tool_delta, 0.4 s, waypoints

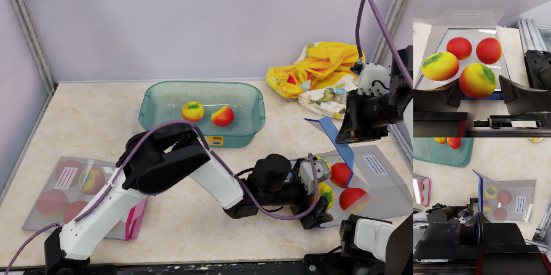R 293 527 549, -30 74 60, 95 23 19, 4. L 283 718 515, 95 23 19, 20 -1 -98, 86. Camera 750, 0 69 72, 100 0 0

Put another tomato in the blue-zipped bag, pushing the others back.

R500500500500500500496 L565454414500508501501
